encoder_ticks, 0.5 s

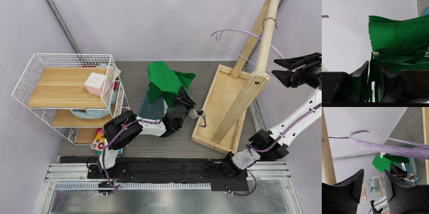R joints -53 91 130 -86 -64 37, 278 -406 466, 90 30 -32, -25 -24 -94, 43. L joints -62 116 63 53 -41 112, 361 -81 213, 94 -35 1, 13 33 -93, 19. Camera -173 15 955, 50 1 -86, -1 -100 -2
1442,3087,3524,1072,1321,2469,43,1346,3363,2768,2656,1578,3325,19

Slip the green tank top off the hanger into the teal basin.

1442,3087,3524,1072,1321,2469,43,1353,3372,2754,2668,1553,3322,0
